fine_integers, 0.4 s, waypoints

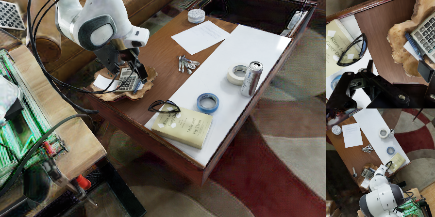R 422 -16 155, 11 -3 -99, 12 99 -2, 84. Camera 153 -582 725, 32 52 -79, 77 -63 -10
42168,-1579,15529,1792,30255,-414,8438

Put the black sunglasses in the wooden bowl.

44385,-9891,16529,11726,29013,135,8366
